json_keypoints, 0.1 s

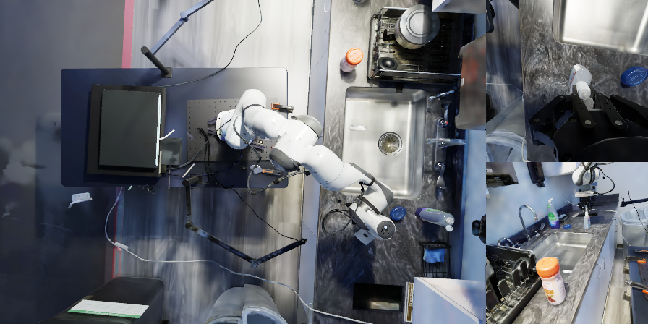R 506 -438 275, 1 0 -100, 100 4 1, 27. Camera 47 -187 2157, -4 1 -100, 100 -3 -4
{"arm": {"points": [505.1, -438.1, 394.9, 482.7, -439.1, 274.7, 529.7, -437.3, 275.2]}}

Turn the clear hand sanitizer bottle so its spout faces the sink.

{"arm": {"points": [504.6, -438.5, 413.4, 495.1, -438.9, 293.4, 515.1, -438.1, 293.5]}}
